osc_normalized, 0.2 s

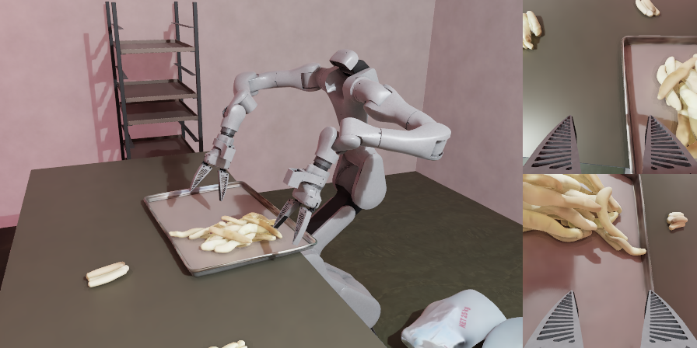R 574 -15 111, 43 23 -87, 90 2 44, 119. L 416 412 117, 49 5 -87, 10 -100 -1, 119. Camera 954 1695 827, -31 -89 -34, -94 33 0

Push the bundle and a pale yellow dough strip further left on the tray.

[-0.028, -0.017, 0.026, 0.006, 0.000, 0.002, -1.00, -0.017, -0.005, 0.019, 0.001, 0.004, -0.001, -1.00]
